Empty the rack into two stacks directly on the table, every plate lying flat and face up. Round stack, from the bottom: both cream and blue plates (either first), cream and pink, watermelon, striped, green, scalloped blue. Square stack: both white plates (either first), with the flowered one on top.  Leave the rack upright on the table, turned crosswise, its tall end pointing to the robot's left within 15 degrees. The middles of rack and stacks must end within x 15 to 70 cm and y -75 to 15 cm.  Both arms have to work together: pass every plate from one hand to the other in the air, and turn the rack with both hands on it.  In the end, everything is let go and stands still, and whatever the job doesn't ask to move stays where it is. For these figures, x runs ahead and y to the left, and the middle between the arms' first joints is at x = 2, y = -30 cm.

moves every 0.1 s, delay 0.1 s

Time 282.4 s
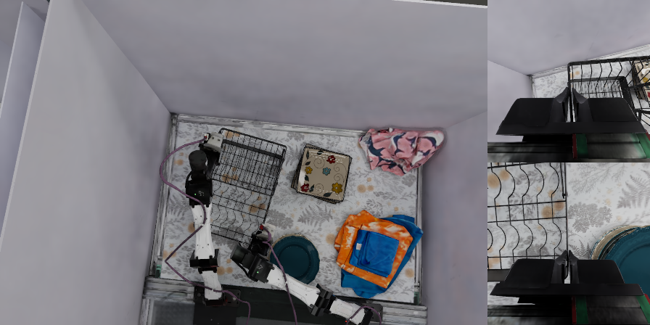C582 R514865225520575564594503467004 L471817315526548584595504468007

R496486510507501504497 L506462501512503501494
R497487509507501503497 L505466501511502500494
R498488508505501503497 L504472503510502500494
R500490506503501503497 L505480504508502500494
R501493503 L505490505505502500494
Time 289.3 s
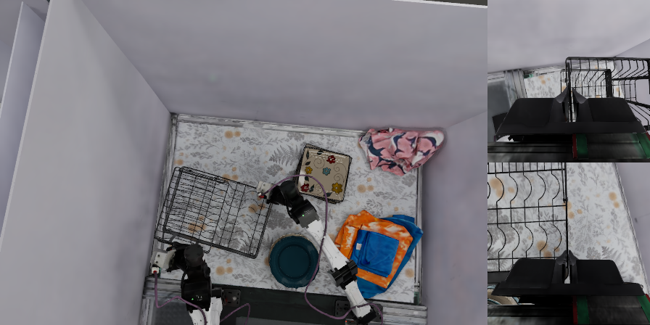C582 R515856272425559530531490595003 L434806220426555539528473592007

R470537482496483510497 L487527456490482507494
R472539482496484510497 L486527461490484508494
R471541482495485511497 L484526465490485509494
R472537482496486511497 L484524467491486510494
R472534484497487512497 L483523467490486510494
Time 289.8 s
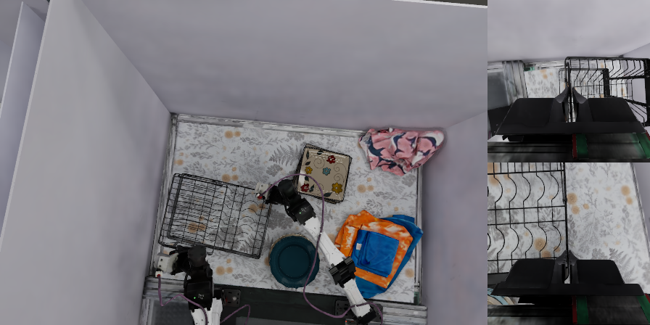C582 R515866271426562526527492596004 L435815218426557537523470593007

R472529486499487512497 L484520465488487510494
R473523487499488511496 L484518463484487510494
R474516488500489511532 L484515460482487510530
R475513489500489510532 L484515458481488510530
R476515487499489509527 L484515458480487510526
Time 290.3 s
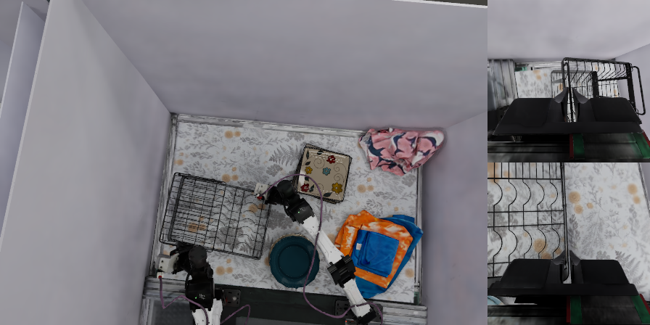C582 R511865274420554528526487596034 L436816220427554542525463590034

R487531477491489503500 L479517455478485510500
R495540474487490500500 L479519455477484510500
R500544475485492498500 L479518456477485511500
R502543478486493497500 L480515457478486511500
R503534483489495497500 L481509459481488511500
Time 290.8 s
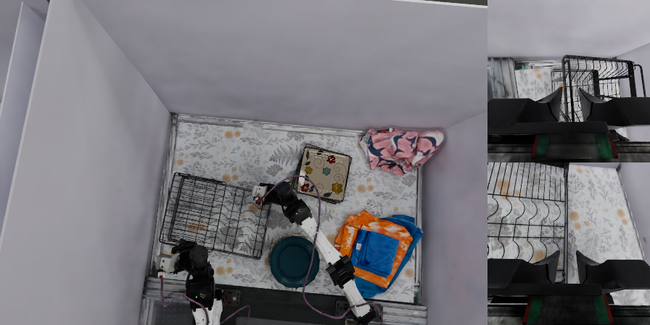C582 R507865271416549523520488597036 L435819219426556537521467592036

R503528488491497497500 L483504462483490510500
R507515491493499497500 L489497465486492509500
R509501494496500498500 L494491468488494508500
R514481496 L499480466489495508500
R519467495 L503470465490496508500
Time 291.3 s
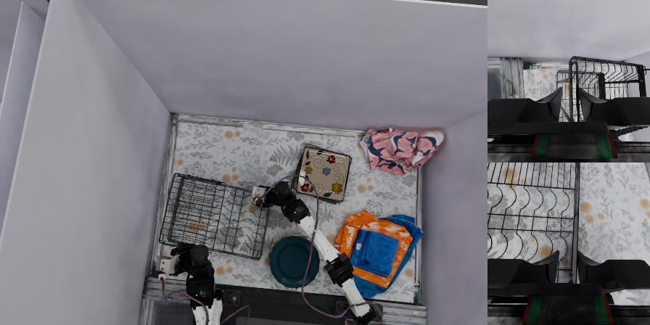C582 R508874267417553515516497599036 L435819215423556531517472594036

R523448494 L507464466497499506500
R529433493 L507464467502500505500
R528428497504500501500 L507467468506502503500
R525427499506500503500 L507466468510504502500
R516442500506500503500 L504468471510503502500
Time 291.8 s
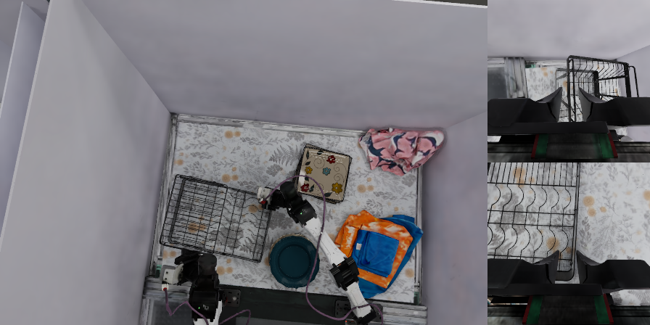C582 R515863264418555513516500599036 L440807210425553540522462590036

R509458501506500502500 L503474475508503502500
R506469501505500501500 L500484481502501503500
R505472503505501501500 L497493485498500504500
R504470504506501502500 L495497486496499504500
R503469505507501502500 L494498486495498505500
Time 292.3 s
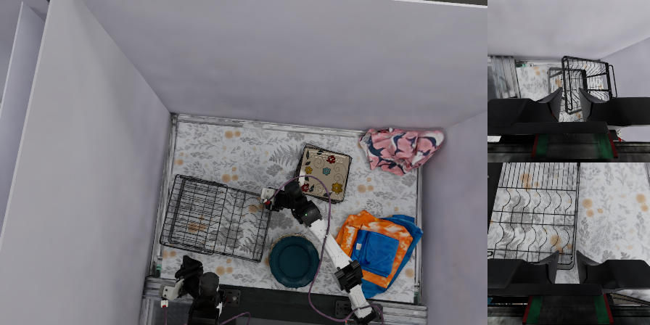C582 R517861263418555512516502599036 L443801207428549549524451584036

R503470506507501503500 L494498486495498505500
R503472506507501502500 L494498486495498505500
R502480506505501502500 L494498487495498504500
R502492505503501501500 L494497490497498504500
R501502504 L496498493498499503500
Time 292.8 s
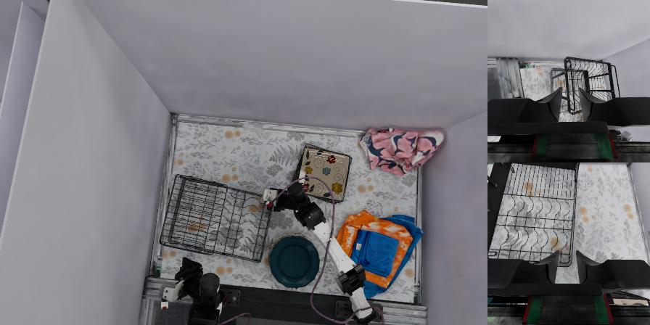C582 R517851264416552515516496599036 L442800205426548547524454585036

R500507502 L498500496
R499507502
R499507502
R499506502
R499506502
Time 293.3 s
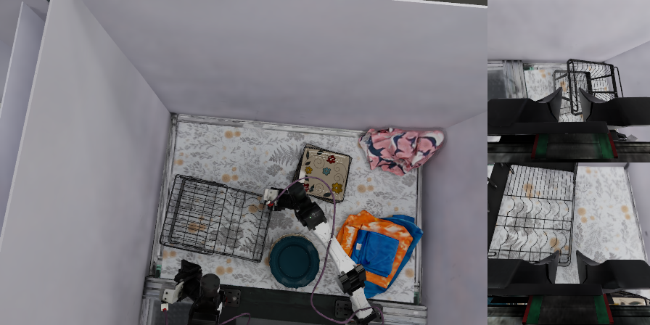C582 R517851264416552516516495599036 L441800204425547546525456586036

R500507501
R500507501
R500507500
R500507500
R500507499
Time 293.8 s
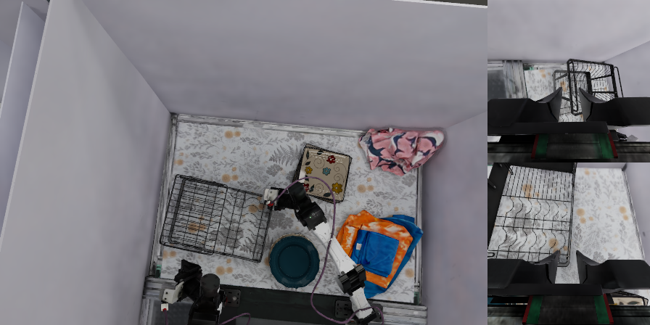C582 R517851265416552517516494599036 L441800204425547546525456586036

R500507499
R500507499
R500507499
R500507499
R500506499
R500506499
R500504499
R500502499
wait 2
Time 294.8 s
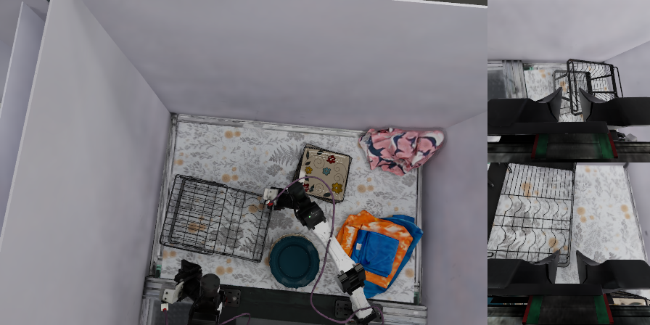C582 R517852265416552516516495599036 L441800204425547546525456586036

hold
hold
hold
hold
hold
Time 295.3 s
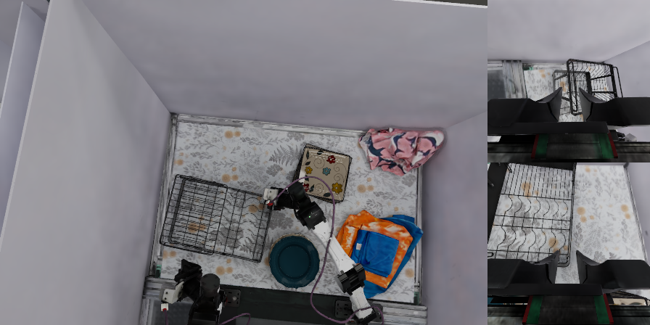C582 R517852265416552516516495599036 L441800204425547546525456586036

done
